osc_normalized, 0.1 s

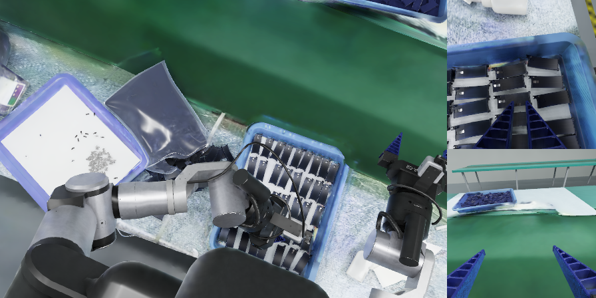R 543 -301 137, 97 -1 -24, -1 -100 -1, 103. L 248 -92 17, -5 -61 -79, -100 8 0, 19. Camera 135 22 1155, 22 9 -97, 38 -93 0

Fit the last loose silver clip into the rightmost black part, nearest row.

[0.000, 0.000, 0.000, 0.000, 0.000, 0.000, -1.00, 0.009, 0.009, -0.004, 0.013, 0.001, 0.045, 0.61]
